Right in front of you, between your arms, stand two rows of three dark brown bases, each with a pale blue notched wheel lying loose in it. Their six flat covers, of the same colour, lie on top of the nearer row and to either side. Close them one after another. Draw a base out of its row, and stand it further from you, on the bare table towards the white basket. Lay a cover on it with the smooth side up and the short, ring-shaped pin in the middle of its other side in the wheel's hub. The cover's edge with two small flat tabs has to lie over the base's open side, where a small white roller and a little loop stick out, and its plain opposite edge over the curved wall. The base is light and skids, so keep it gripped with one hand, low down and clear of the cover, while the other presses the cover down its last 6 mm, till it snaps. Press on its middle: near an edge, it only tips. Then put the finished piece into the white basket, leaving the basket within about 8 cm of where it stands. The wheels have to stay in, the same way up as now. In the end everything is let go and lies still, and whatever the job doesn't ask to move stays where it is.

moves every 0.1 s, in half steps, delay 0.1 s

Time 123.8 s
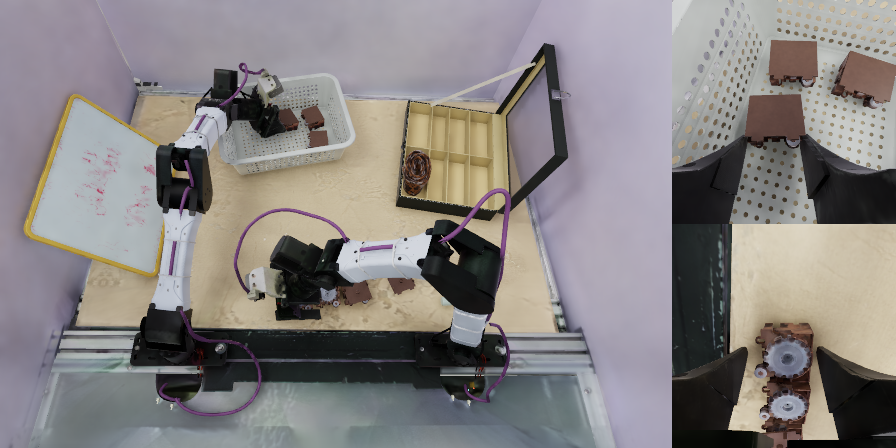C562 R490739323454589494485498599071 L477736453580545540545501411057

R492496503500500502460
R500500500500500500460
R500494498500500502460
R498488498502500502460
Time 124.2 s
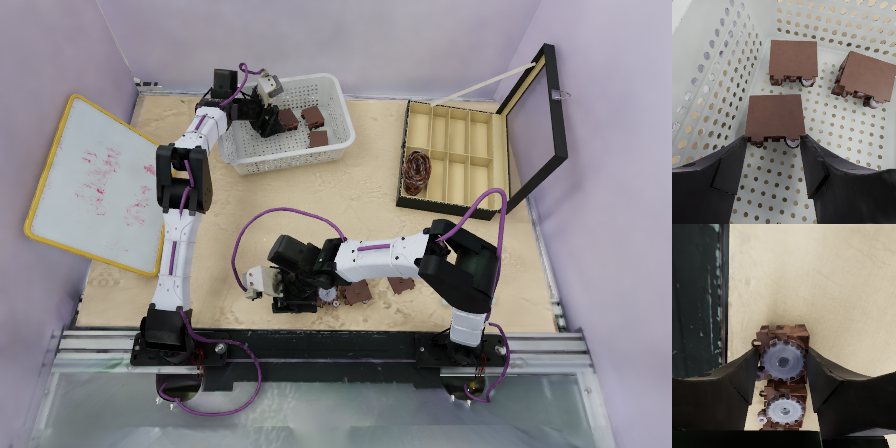C562 R488739323453588495485498599050 L477736453580545540545501411057

R492468499503500508490
R488450501505500513490
R485428515506508517490
R484408525508516521490
R491408547506534519490
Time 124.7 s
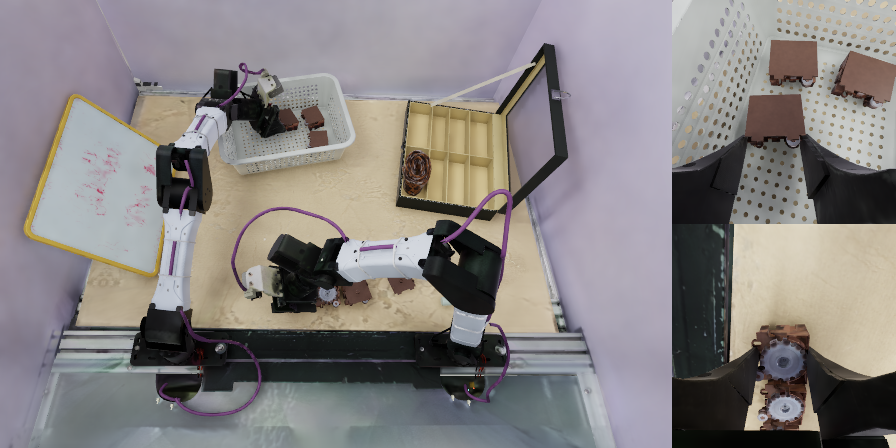C562 R487734324449586496485496599050 L477736453580545540545501411057

R506422567503550512490
R526452589498570504490
R542476607494586495490
R550488609493598491490
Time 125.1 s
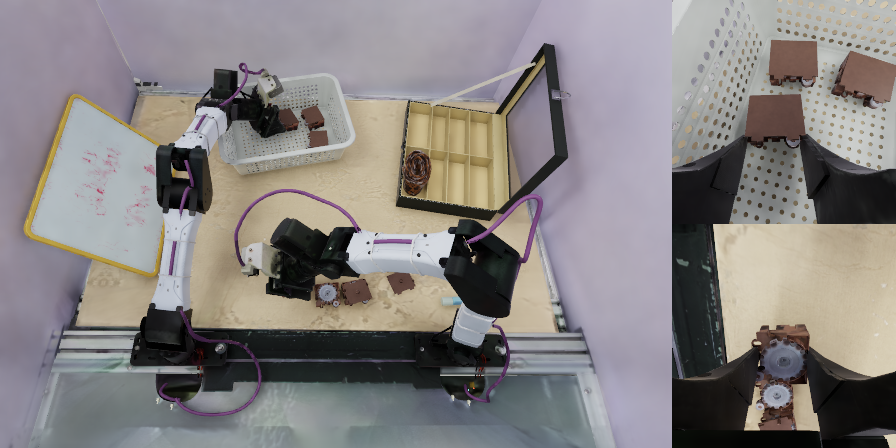C562 R486727331444583507505495600050 L477736453580545540545501411057

R550492609491602489490
R548502611491604489490
R552516611489606487490
R556526610489608487490
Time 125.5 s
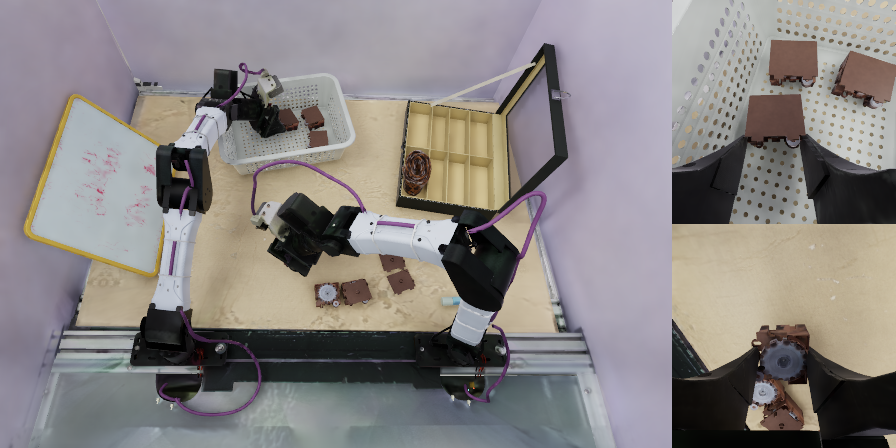C562 R491726348455585528552500585050 L477736453580545540545501411057

R558528610491608489490
R554530608495606491490
R552532605499604494490
R547536591501592494490 L500500500500500500522
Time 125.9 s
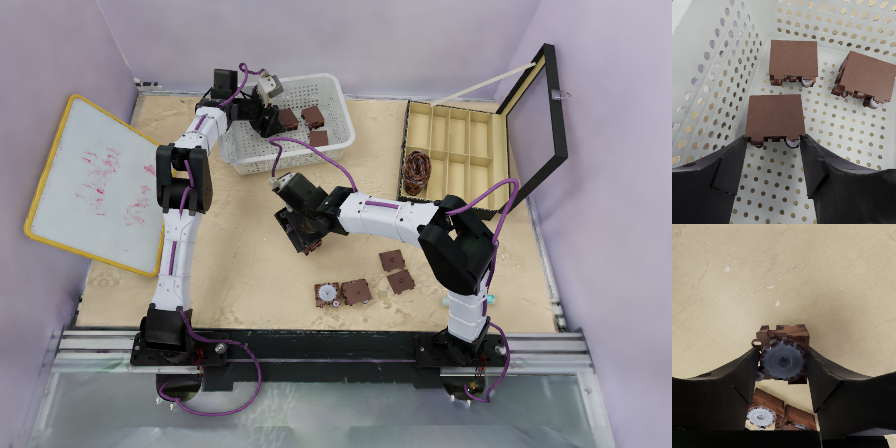C562 R495732363474588540586502552050 L477736453580545541545501411057

R547536579503580494490 L500500500500500500522
R539532554503560494490 L500492500502500500521
R534526539505544494490 L504474502504502498500
R530518525505528494490 L505430507513504495500
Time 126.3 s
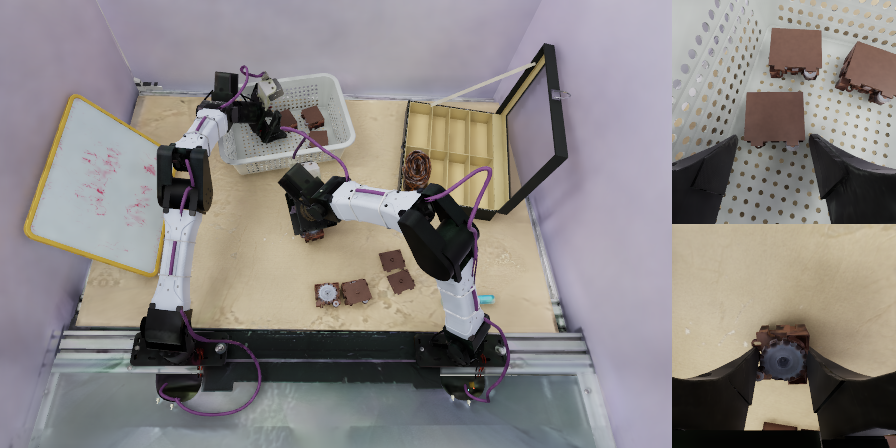C562 R498738371486589544596502526050 L476739453578547541546500411078

R524510520507520495490 L507392511521504494500
R522502518507514495490 L507340511531504493500
R522502518507512493490 L509290509539504492500
R523502516505512492521 L510248501543502492500
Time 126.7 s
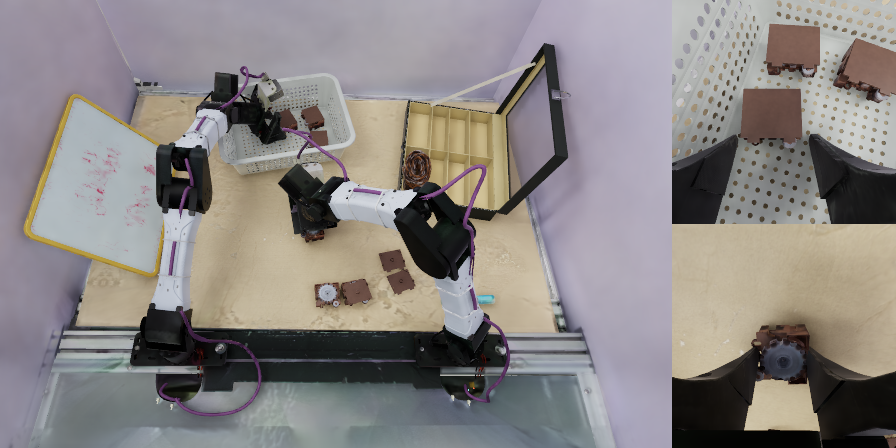C562 R498739372488589544598503521050 L476736452578547541546500411078

R523502516505510492521 L513228491545500492500
R523494516507510495521 L521274446521490494500
R519484514508508497500 L530334402494482497500
R515462509510506505500 L544398358466472499500
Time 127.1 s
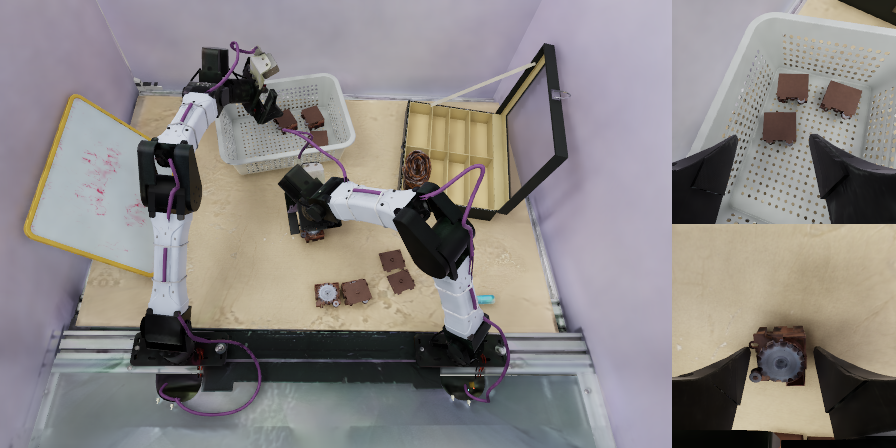C562 R499740372490588546598501519070 L476712448577543548549509414078

R516442506509506511500 L552430338452466499500
R527418507509508527500 L547450326440460500500
R535396507508510541500 L539454325436456502500
R549386509502512562508 L533456324434452502500
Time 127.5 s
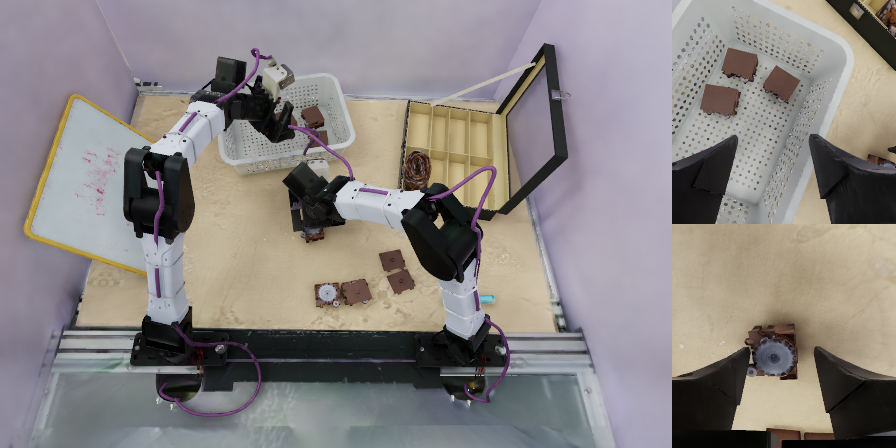C562 R502735373488587548599504516070 L484708423568558544561489422078

R553386509496514578508 L531462320432450501500
R558396506489512589506 L534470314430450501500
R554402501487510597500 L536472315429448503500
R542402498486504603500 L546482320441442506500
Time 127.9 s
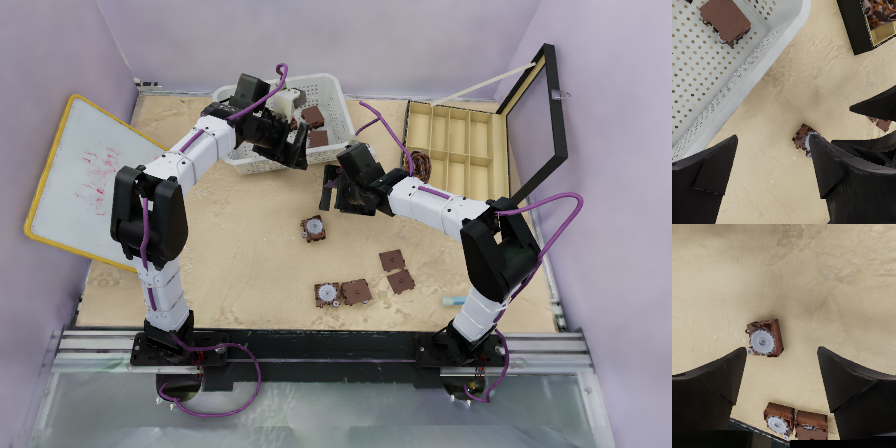C562 R515720377468580551593536503078 L490707395557575534576468444078

R535398493488500605500 L557488327453438512500
R511388493492490606500 L572500336472432517500
R495378493496482606500 L582502353486426521500
R465384493500468606500 L587508366498420526500
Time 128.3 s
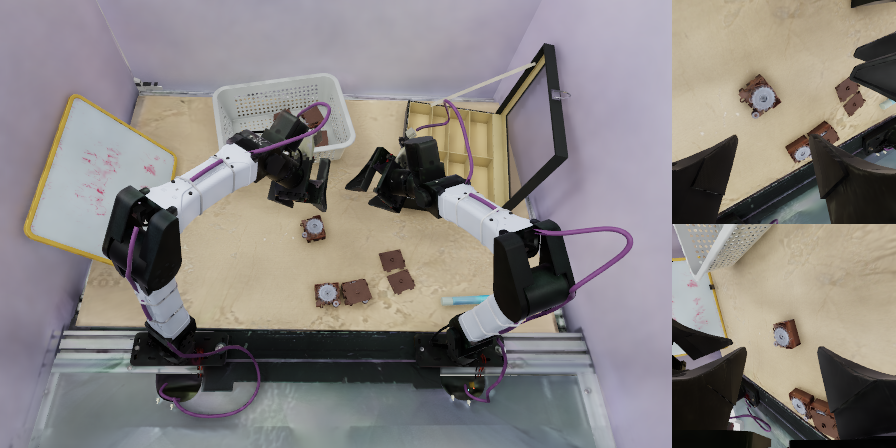C562 R527709381438559551563577489078 L503711363538589524591468474078

R449396491504458605500 L586510376501414528500
R441432490507454597500 L581516385505412529500
R445462487508452587500 L581524393505410531500
R460468480511460569500 L562530420508420525500
